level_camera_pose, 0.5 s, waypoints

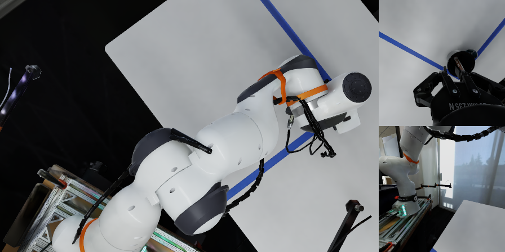R 379 1399 190, 0 100 0, 38 0 92, 33. Camera 1533, 1 100 10, 100 -1 0
R595850298500600500538500592033

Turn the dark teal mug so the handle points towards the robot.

R594864297500600500538500593033
